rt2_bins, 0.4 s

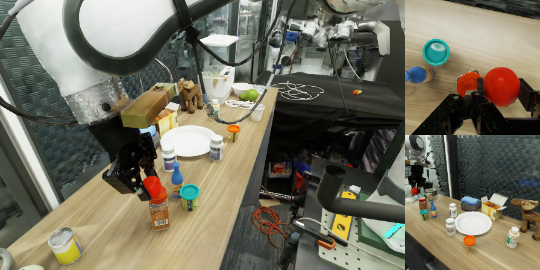R 497 366 155, -32 -11 -94, -33 94 1, 39. Camera 246 588 470, 43 -74 -52, -86 -50 0

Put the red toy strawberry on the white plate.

0 140 84 127 127 128 114 254
